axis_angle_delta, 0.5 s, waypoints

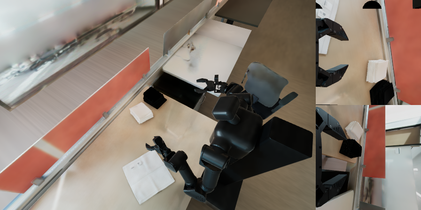R 376 -347 272, 93 25 -28, 25 -97 0, 108. L 432 259 122, 75 -16 -64, -24 -97 -4, 81. Camera 140 601 1268, 32 -48 -82, -83 -55 0

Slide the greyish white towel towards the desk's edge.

left position: -3.5 1.9 -0.8; rotation: 0.29 0.94 -0.18 19.6; gripper: 5.7
